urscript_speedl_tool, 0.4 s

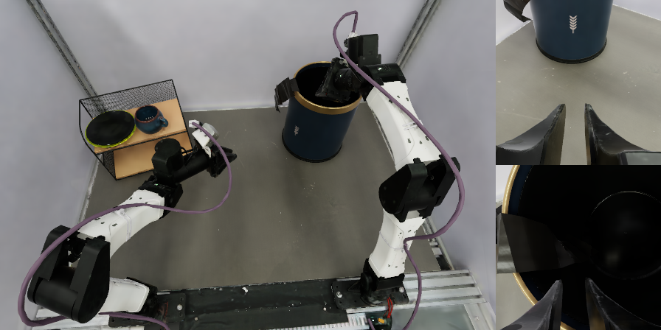R 223 569 632, -20 64 74, 92 38 -8, 23. L -50 629 452, 81 8 58, 59 -3 -81, 20. Camera 858, 0 84 55, 100 0 0

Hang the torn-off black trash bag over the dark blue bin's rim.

speedl(in_tool([0.048, -0.020, -0.107, 0.18, 0.33, -0.56]), a=5) # right
rq_move(186) # right
speedl(in_tool([0.000, 0.000, 0.000, 0.00, 0.00, 0.00]), a=5) # left
rq_move(197) # left
